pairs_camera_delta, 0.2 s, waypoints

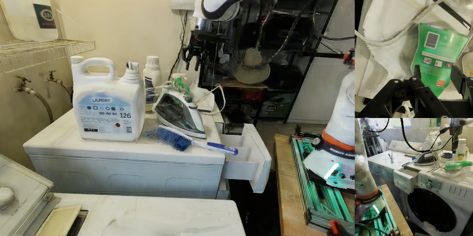R 72 -245 843, -16 85 51, -93 4 -37, 47. Camera 485, 4 -88 -47

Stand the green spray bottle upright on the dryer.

position x=-20 y=-5 z=+37 rotation rx=-0.8 ry=+4.4 rz=+1.1 grip=+1
